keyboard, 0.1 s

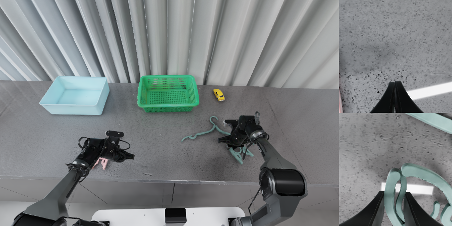R 321 753 389, 0 100 3, 100 0 2, 22. L -210 724 322, 14 96 26, 98 -10 -17, 0. Camera 788, 1 78 63, 100 -2 0

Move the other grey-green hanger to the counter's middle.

R> a12 s4 q6 x22
